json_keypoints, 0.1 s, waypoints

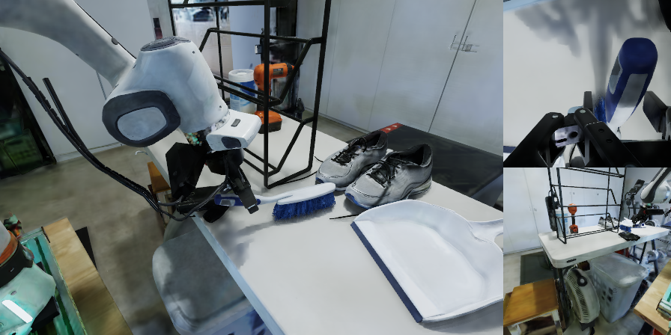R 446 -259 76, 32 -14 -94, 42 91 0, 53. Camera 144 -593 440, 58 62 -53, 72 -70 -2
{"arm": {"points": [408.4, -242.2, 188.3, 430.9, -292.6, 75.6, 461.6, -226.0, 75.8]}}

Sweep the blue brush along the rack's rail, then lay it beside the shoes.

{"arm": {"points": [393.9, -235.4, 245.8, 413.7, -291.3, 133.0, 449.8, -213.2, 133.4]}}
